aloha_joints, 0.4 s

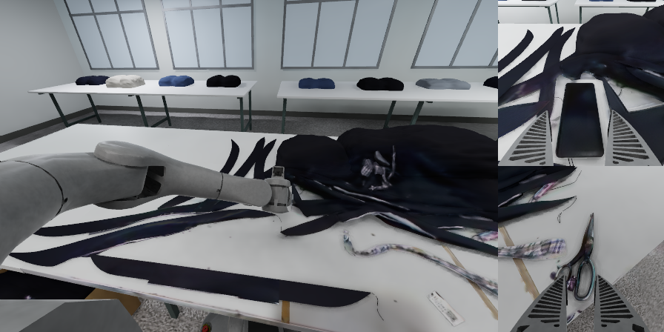R joints -144 -24 70 -126 103 -64 -47, -87 -658 57, 34 -37 -86, -73 -68 0, 51. L joints 10 16 110 -87 -111 -5 58, 417 -78 48, 75 -13 -65, -16 -99 0, 103. Base. Camera -235 27 593, 85 1 -52, 0 -100 -2
[0.178, 0.276, 1.914, -1.514, -1.945, -0.089, 1.008, 0.86, -2.511, -0.411, 1.216, -2.200, 1.798, -1.109, -0.812, 0.42, 0.000, 0.000, 0.000]

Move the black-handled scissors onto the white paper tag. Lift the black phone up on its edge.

[0.178, 0.275, 1.914, -1.514, -1.945, -0.089, 1.008, 0.87, -2.542, -0.598, 1.144, -2.070, 2.078, -0.861, -1.084, 0.44, 0.000, 0.000, 0.000]
